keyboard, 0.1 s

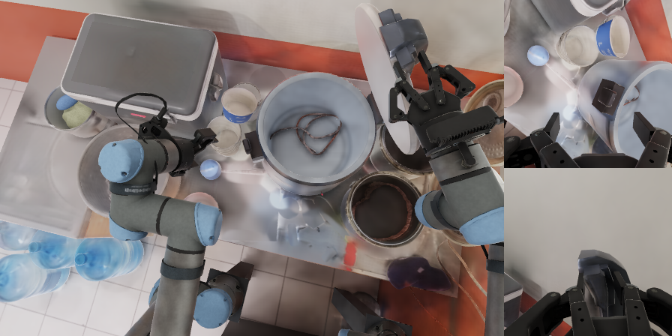R 243 503 299, -30 -1 96, 92 -26 28, 38. L -194 774 221, 29 91 31, 68 -42 60, 88. Camera 1224, -8 97 22, 100 8 0

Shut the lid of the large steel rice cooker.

R> a26 f11 s7 i1 l4 x1
